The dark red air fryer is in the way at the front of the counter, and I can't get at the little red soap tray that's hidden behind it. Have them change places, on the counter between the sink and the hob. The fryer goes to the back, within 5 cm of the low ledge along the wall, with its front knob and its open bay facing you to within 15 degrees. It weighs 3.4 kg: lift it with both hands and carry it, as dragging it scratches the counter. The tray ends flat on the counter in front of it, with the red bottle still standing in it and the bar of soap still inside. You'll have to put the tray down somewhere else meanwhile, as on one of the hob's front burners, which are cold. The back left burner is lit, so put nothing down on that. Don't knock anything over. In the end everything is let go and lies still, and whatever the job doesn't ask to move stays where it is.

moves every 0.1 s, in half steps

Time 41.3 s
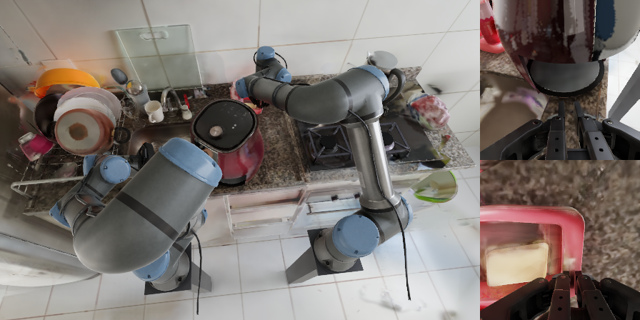C559 R522742469497600492596500473006 L440713368575559532539500408013

R499500498500500500494
R499500498
R502500499
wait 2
R499488498500500503494
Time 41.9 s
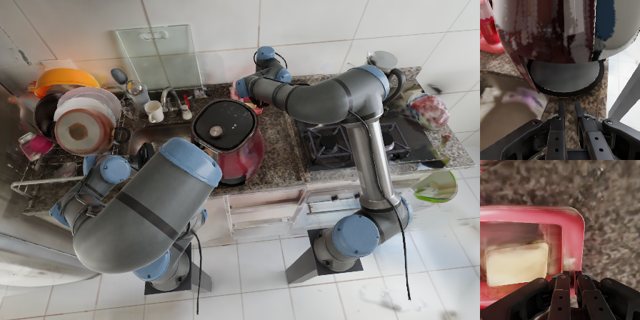C559 R522742469497600492596501473006 L440713368575559532539500408013

R499476498499500508494
R499466498499500511494
R498464501499500511493
R498474501499500506493
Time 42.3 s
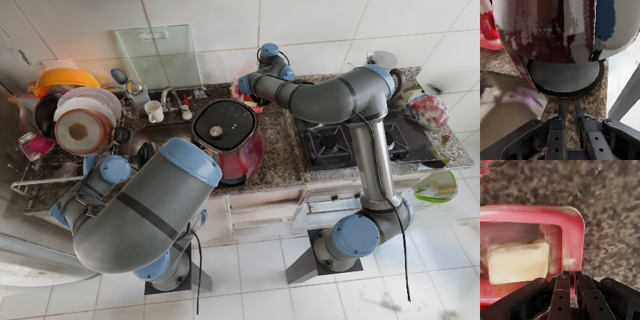C559 R522739468492599491596505473006 L440713368575559532539500408013

R500484503
R498488504
R498490504
R498490504
R498490504
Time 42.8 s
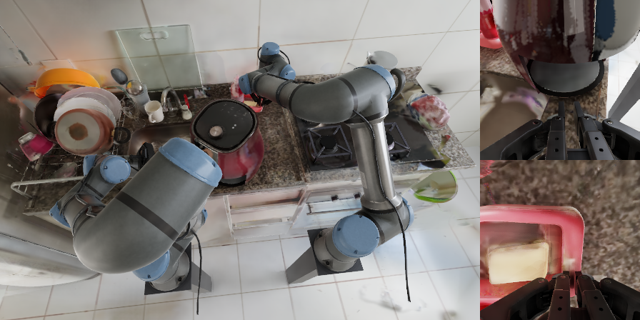C559 R522738468491599490596506473006 L440713368575559532539500408013

R497492503
R500496500
hold
hold
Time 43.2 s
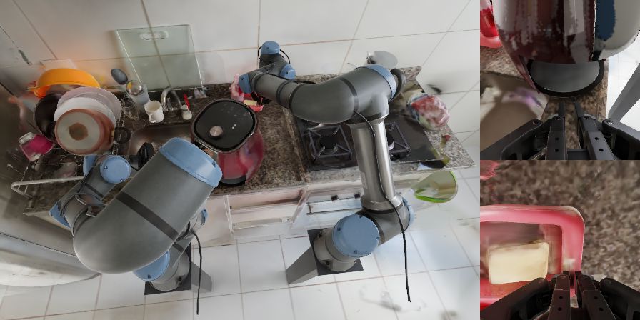C559 R522737468491599491596506473006 L440713368575559532539500408013

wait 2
R505490493
R511480488
R522464479
R526456475
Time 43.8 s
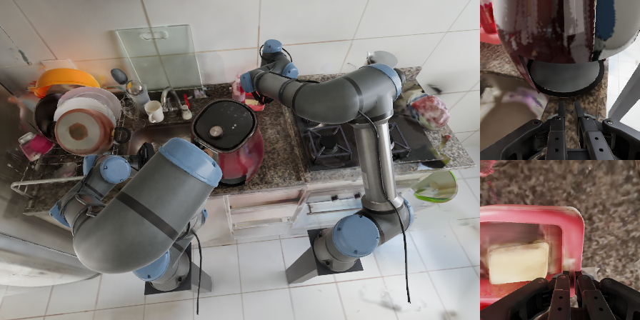C559 R524733466491599491596506473006 L440713368575559532539500408013

R536446465500502500493
R544444459
R556450445500510500493
R562460440500514500493
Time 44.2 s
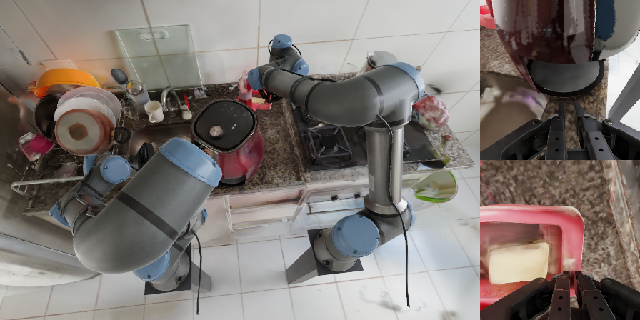C559 R532723458491599491595506470006 L440713368575559532539500408013

R569476432500520500493
R572484430499522498493
R576488426499524498493
R576488429499524498493
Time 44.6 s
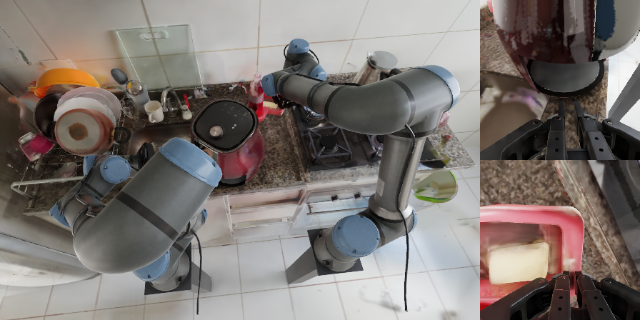C559 R546720445490599492590505457006 L440713368575559532539500408013

R579490429500524500493
R577490430498524501493
R580492431498524501493
R580492433499524498493
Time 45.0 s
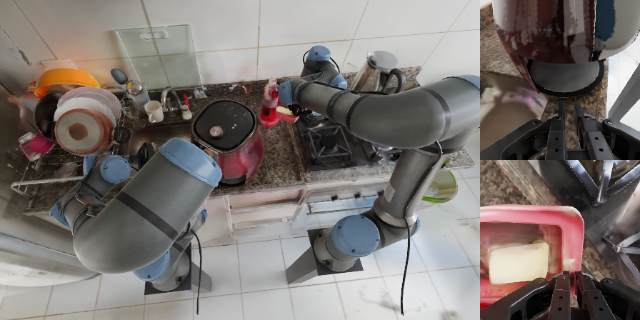C559 R560718432489599493583505444006 L440713368575559532539500408013

R582496437499524498493
R584496438499524498493
R586498441500522500493
R586498441500522500493
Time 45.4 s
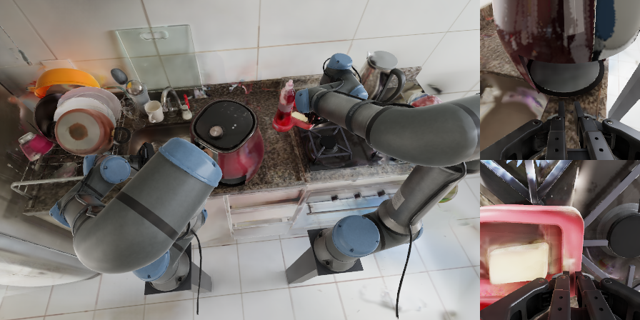C559 R574717422488599494575504434006 L440713368575559532539500408013

R589500444500522500493
R590500446500524500493
R590500446500524500493
R590500446500524500493
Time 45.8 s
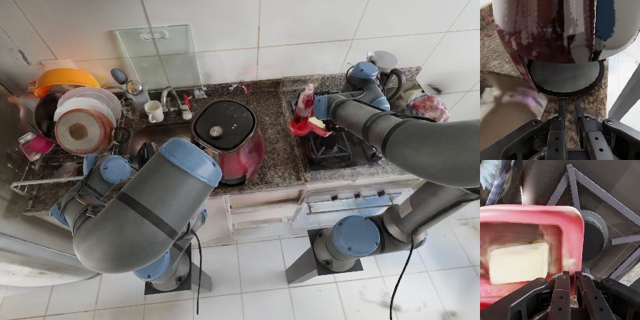C559 R592717410488599496563505422006 L440713368575559532539500408013

R591500447500522500493
R593502449500524500493
R595502455500524500493
R595502458500524500493
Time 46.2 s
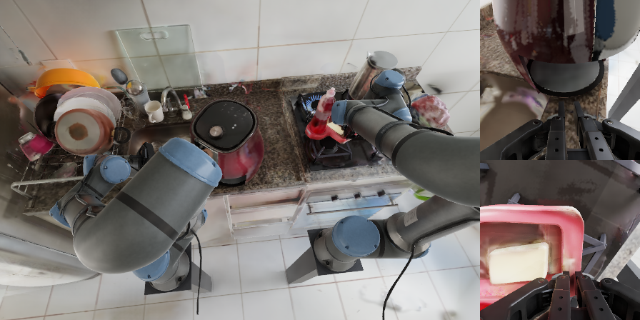C559 R607717402487599498552505415006 L440713368575559532539500408013

R598502465500524500493
R601504468500524500493
R604506478500524500493
R604506484500524500493
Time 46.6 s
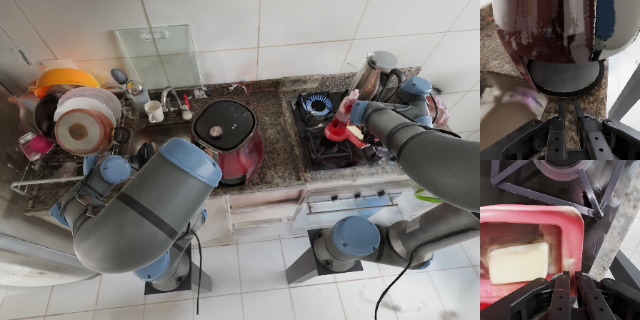C559 R625718396487599500538505408006 L440713368575559532539500408013

R604504491500524500493
R606504495498524501493
R607506500498524501493
R605508498498524501493
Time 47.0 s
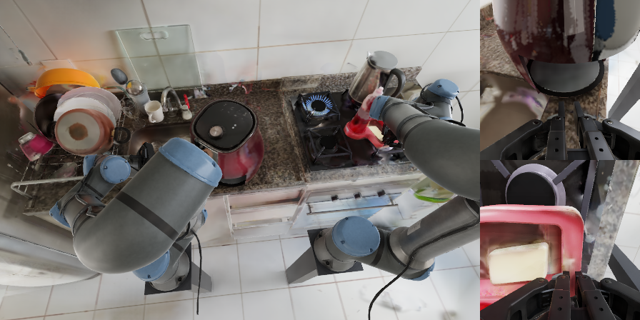C559 R645718395487599502524505403006 L440713368575559532539500408013

R604508497500524500493
R602506498500524500493
R591508500500522500493
R581508500499518498493
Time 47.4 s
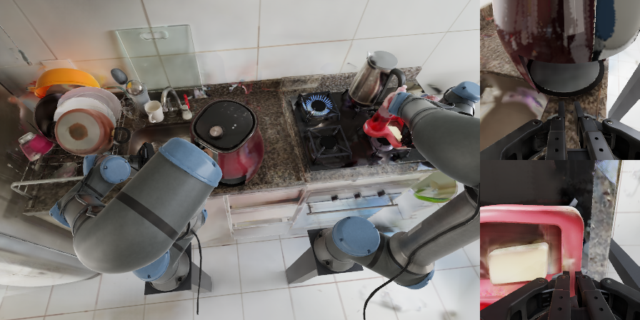C559 R665719395487599504508505400006 L440713368575559532539500408013

R557522500496512498493
R540532501493508495493
R517534499493504495493
R508528501496502495493
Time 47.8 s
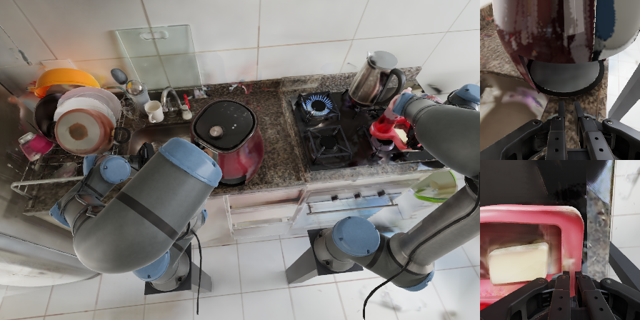C559 R672723394490600502503502400006 L440713368575559532539500408013

R500516500
R500510500
R499504498
R499504498
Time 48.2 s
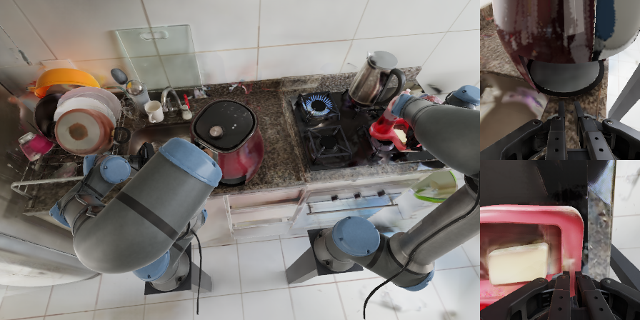C559 R672725395491600502503502400006 L440713368575559532539500408013

R500504500
R500504500
R500504500
hold
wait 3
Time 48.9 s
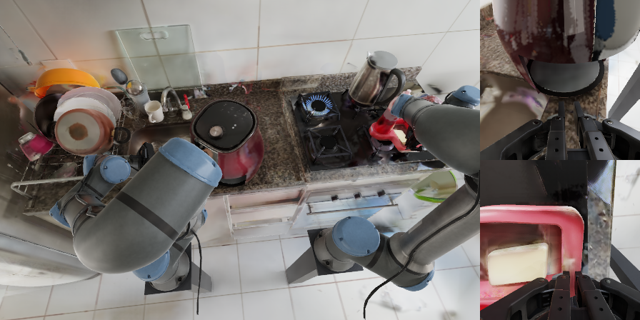C559 R672725395491600501503501400006 L440713368575559532539500408013

R500500497500500500523
R501500492502500499523
R501480492502500499523
R501460494500500500513
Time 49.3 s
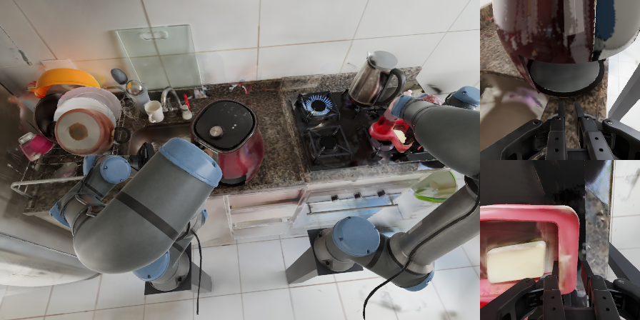C559 R671724394491600501503502400029 L440713368575559532539500408013

R496426498
R493406498502498499500
R455396490509492498506
R421400480514486498506
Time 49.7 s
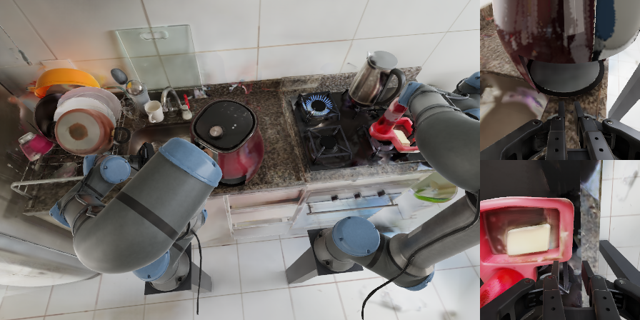C559 R667708393491600503506504400032 L440713368575559532539500408013

R388410471518480500511
R379416468520478499506
R372422471520476499511
R369422474522476498506
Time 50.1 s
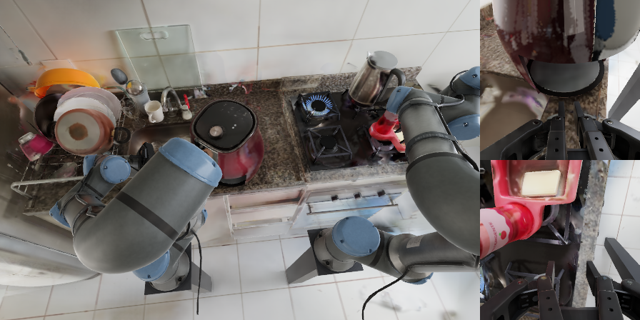C559 R645692387491599514520516403043 L440713368575559532539500408013

R367428484524472498511
R365432488527470498506
R361436499530466498511
R359438503533464499506
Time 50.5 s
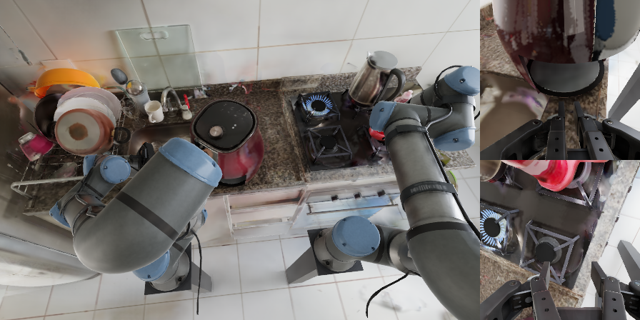C559 R620680386488595529538532413054 L440713368575559532539500408013

R358444511537460498510
R358446514537458498506
R356450518539456496510
R356450521539454496506
